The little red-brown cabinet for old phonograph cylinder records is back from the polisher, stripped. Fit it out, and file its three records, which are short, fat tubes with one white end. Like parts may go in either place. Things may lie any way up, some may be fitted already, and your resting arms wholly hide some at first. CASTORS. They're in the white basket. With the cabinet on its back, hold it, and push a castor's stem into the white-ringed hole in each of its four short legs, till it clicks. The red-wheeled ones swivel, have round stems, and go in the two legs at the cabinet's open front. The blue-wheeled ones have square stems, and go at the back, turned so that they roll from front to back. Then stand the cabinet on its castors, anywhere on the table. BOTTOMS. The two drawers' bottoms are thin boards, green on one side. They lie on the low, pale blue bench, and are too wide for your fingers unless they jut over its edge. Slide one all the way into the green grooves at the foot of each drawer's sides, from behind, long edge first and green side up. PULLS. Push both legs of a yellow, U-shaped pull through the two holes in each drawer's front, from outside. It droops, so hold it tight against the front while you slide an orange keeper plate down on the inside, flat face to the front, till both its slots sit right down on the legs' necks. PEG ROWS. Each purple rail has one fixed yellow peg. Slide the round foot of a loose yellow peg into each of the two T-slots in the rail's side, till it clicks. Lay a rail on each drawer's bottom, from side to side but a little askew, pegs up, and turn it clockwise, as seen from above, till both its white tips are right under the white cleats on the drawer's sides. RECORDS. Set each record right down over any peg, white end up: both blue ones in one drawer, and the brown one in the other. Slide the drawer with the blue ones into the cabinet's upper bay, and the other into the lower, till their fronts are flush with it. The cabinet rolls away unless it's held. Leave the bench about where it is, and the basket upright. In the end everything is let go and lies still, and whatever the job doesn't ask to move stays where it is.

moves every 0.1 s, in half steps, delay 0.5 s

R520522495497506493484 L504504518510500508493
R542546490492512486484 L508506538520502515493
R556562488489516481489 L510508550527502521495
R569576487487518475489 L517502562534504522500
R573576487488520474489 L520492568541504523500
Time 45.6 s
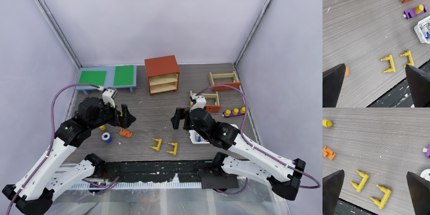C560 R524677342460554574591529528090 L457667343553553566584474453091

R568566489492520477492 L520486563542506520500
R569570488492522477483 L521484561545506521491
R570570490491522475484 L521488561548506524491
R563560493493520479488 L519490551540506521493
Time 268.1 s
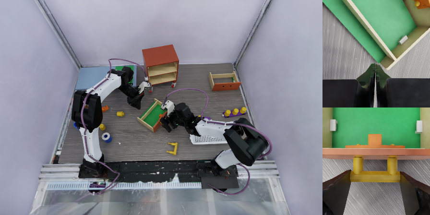C560 R506716360438563547558497582067 L468710377557581488517473405003

L508514547534544474500
L506518543529536476500
L508522536521528479500
L509526525512518483500
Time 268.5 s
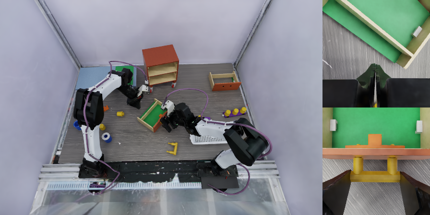C560 R506716360438563547558497582067 L467714379560578486494486401003

L511524519507510486500
L514520516506506489500
L511514515502502490500
L510518508500500489500
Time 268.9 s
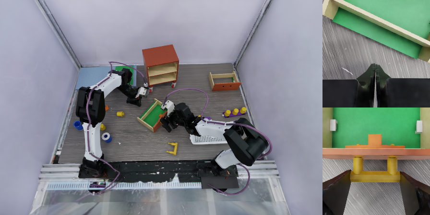C560 R506716360438563547558497582067 L467718384563576485474503403003

L512522501496500491500
L510528498494500492500
L510532493492500493500
L509528491492500493500
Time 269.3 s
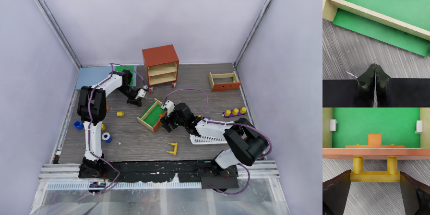C560 R506716360438563547558497582067 L467721385564575485468508406003

L510522493492500493500
L511516495492500493500
L511514495492500493500
L511514495492500493500
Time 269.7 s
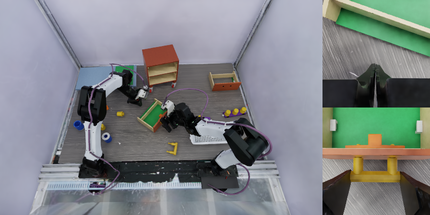C560 R506716360438563547558497582067 L467722386565575486468510406003

L511512495492500493500
L510510498495500494500
L506504499
L505496502
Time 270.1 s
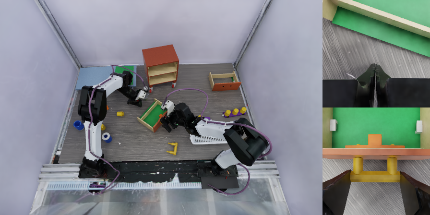C560 R506716360438563547558497582067 L467723386565575485468510406003

L503494503
L502496504
L500496504
L499496503
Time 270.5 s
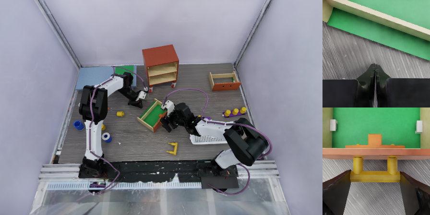C560 R506716360438563547558497582067 L468725385566573483468507406003

L499496503
hold
L499498503
L499498503
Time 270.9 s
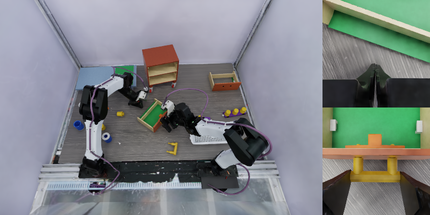C560 R506716360438563547558497582067 L469725385567572483468507406003

L499498503
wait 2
L499500503
L502502504
L502504504
L503506503502498499500
L504510500
L504512498
L505512491
L504512485
L509512481495498502500
L512510477493496503500
L517508475495498502500
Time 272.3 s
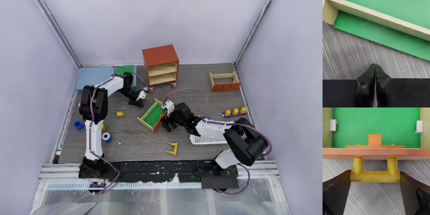C560 R506716360438563547558497582067 L469725387568572485468510406003

L520504476
L518500477
L517500475
L516502473495496502500
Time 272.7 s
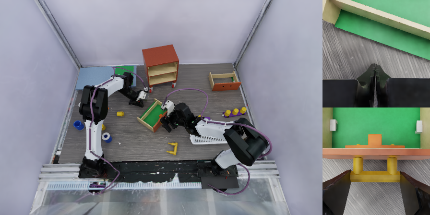C560 R506716360438563547558497582067 L469726387568572486468511406003

L515502471495496502500
L511502475495496504500
L510502474495498504500
L510502474495500504500
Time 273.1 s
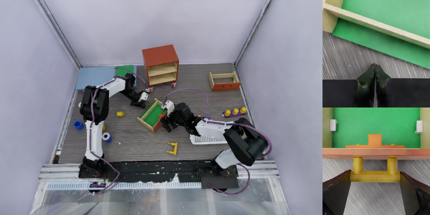C560 R506716360438563547558497582067 L472727385568572485468511406003

L507502473495500504500
L505502476495500504500
L499502478495498504500
L500502480494498505500
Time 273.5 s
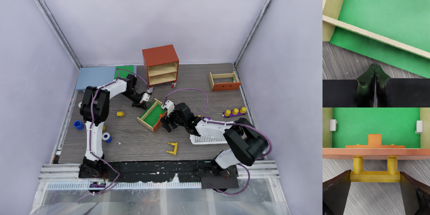C560 R506716360438563547558497582067 L474727384569571486469511406003

L500502480494498505500
L500502480494498505500
L500502480495498504500
L498502481495500504500
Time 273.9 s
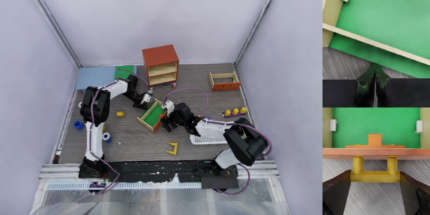C560 R506716360438563547558497582067 L476727383569571485468511406003

L498502481495500504500
L500500485495500504500
L500502485495500502500
L501500487494500501500
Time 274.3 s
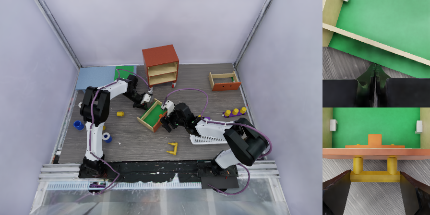C560 R506716360438563547558497582067 L476727383569571486469511406002

L501500488494500501500
L501500488
L502500490
L502500490
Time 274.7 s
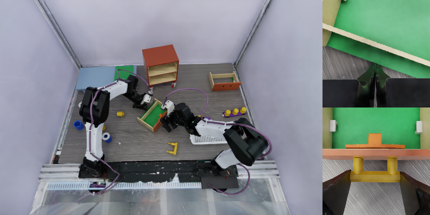C560 R506716360438563547558497582067 L475727382567573486469511406002

L502500490
L502500490
L502500490
L502500490
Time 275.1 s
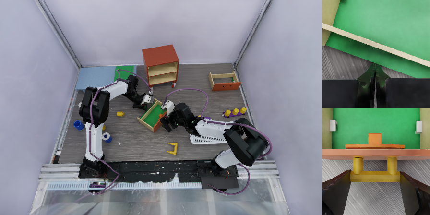C560 R506716360438563547558497582067 L475727382567573486469510405002

L502500490
L503500492
L502500490
L501500493
L501500493
L501500493
L503500492
L503500492
L501500493
R500500500500500500519 L501500493
R500500500500500500519 L503500492
R500500500500500500518 L503500492
L501500517506500495500
R498496501 L494500536513498494500
R499494503 L495500537515498493500
R499494503 L498500534515498493500
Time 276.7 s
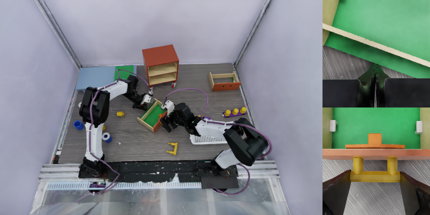C560 R506716360438563547558497582075 L475727380566573484469507405001

R518486487497502499500 L488496541515498495500
R538478472494502496500 L474494545515498500500
R561476461485508491500 L469488538511498504500
R579480456478514486500 L470482531509500505500
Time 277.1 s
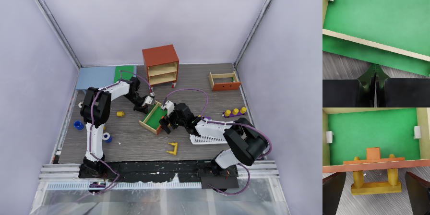C560 R506716359438564546558497582085 L476727376565573479467502405002

R584498462466524483494 L475460522504500505500
R585514470457534478494 L475446513501500506500
R579510486455542479490 L474432516498494510500
R575498497459546481494 L475422518497490512500
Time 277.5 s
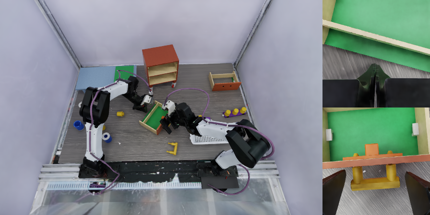C560 R508714359439564547559497581085 L475726379567572482469505405002

R575494501460546481494 L471438513489478518506
R579500499460546481500 L467456509481468526506
R578502498460544479493 L461474502475458531509
R575500497460544481494 L457482502474454534507
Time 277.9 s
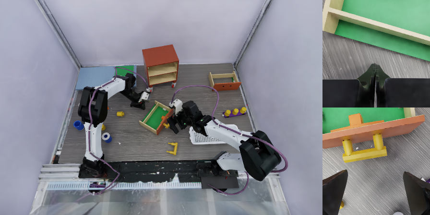C560 R519712356449573545567502574079 L472722381568572483470505405002

R574496499462544480491 L458486504474452536507
R572494500463544482495 L458484508475450538500
R573494502465544481494 L459482512477448537505
R572494500465544481500 L459482512479448536500
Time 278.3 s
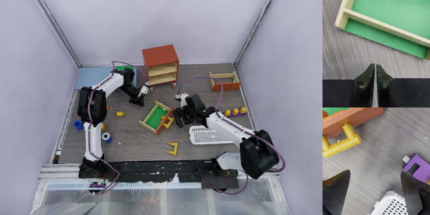C560 R529710359463583542582507557072 L471715383566573483478497403006

R567494498466540483500 L458488510479446536505
R562494496468536484500 L458488510479446536500
R554494493471532485500 L459486512481446535505
R548494489474528486500 L460484514483446534500
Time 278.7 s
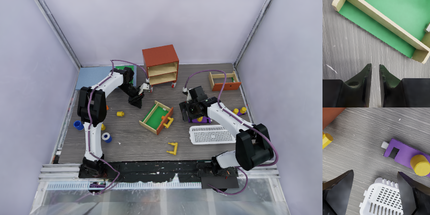C560 R539708362478591535592508538062 L468715382561578483499480402014

R543494487476524487500 L461484516484446533508
R538494487477522488500 L461484516486446533506
R534496489482520489500 L461484516486446533507
R529496491484516490500 L461484516489446534500
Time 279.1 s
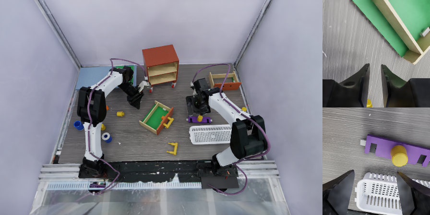C560 R547707366489596526598506519060 L465715381555582485524467409019

R522496490488512492500 L461484516489446534505
R517494490489508494500 L461482516491444533500
R513494490491506495500 L460482514491444533500
R510496489493504494500 L458482515493442532500
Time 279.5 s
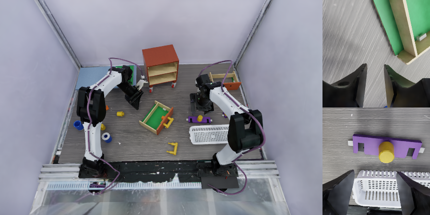C560 R552707367496598519600503508060 L462715381549586486548460422028

R508496488493504494500 L457480513493442532505
R508496488493504494500 L457480511494442531505
R508496488494504496500 L458484508494444531506
R507498490494504496500 L456486505494444529500
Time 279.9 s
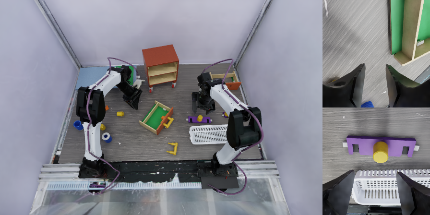C560 R554707368498599516600502503060 L459716381542590486568458440033

R505498491 L458488504495450528508
R502498495 L458488504496456526506
R501500497 L464488508502468523500
L469490510506480519500
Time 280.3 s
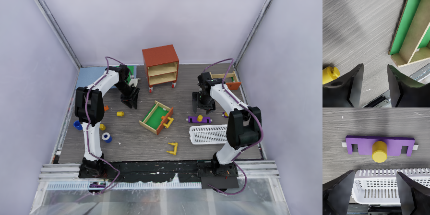C560 R555706368499599516600501502060 L456715382537592489585462463037

L473490508507488516500
L475490509509492516500
L476490511511494515500
L476490511511496515500
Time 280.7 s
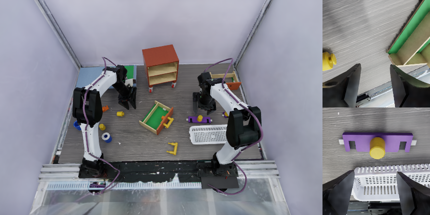C560 R555706367500599513600499501060 L452715381532594489593466485045

L479490512510498513500
L483494512509498509500
L489502509505500506500
L494504507
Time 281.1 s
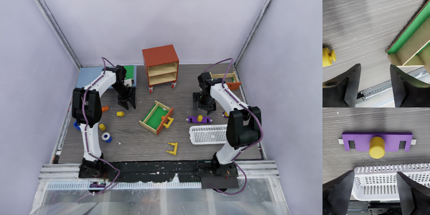C560 R555706367501599513600499501060 L452715381531594489594468490045

L497504503
hold
hold
L496502500496484502500
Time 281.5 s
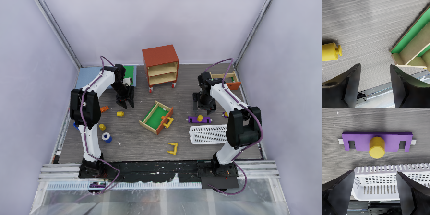C560 R555706367501599513600499501060 L449713381526596493596473491045

L490502498493468508500
L484502498490454511506
L480500496489446514506
L480496496490442516507
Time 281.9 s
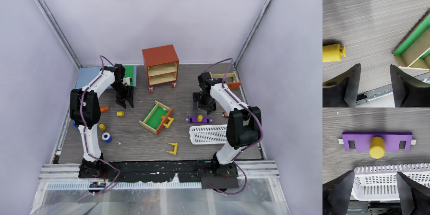C560 R555706367501599513600499501060 L448713382525597494596475491045

L480494494491440515500
L480496494491438515505
L480496494492438517500
L479498496492436517505
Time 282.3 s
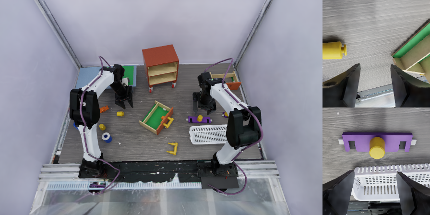C560 R555706367501599513600499501060 L447714382522597494597478504049

L480500496492438517500
L478500495494436516500
L477500493494436516500
L475498494497436517500
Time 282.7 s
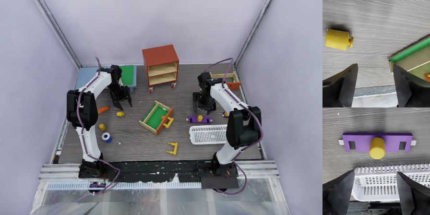C560 R555706367500599513600499501060 L443714381517598495594485531055

L476498495497436517500
L474500496497436517500
L473502494498436516500
L473504493498436516500
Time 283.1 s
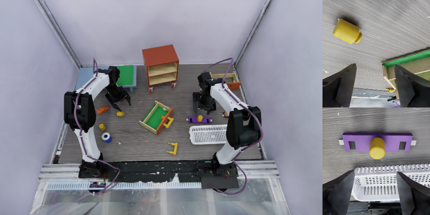C560 R555706367500599513600499501060 L440714380511599496582493557059

L473502493499436518500
L479500498499454513500
L479502496501456513500
L479504492499456513500
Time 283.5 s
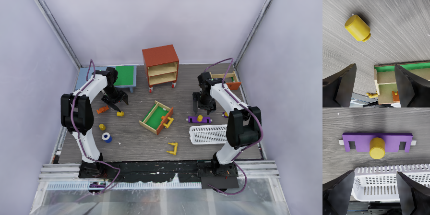C560 R555706367500599513600499501060 L436713378505600497563499578059

L480504489499462512500
L480500489500466511500
L482502484499468512500
L484504483498474510500
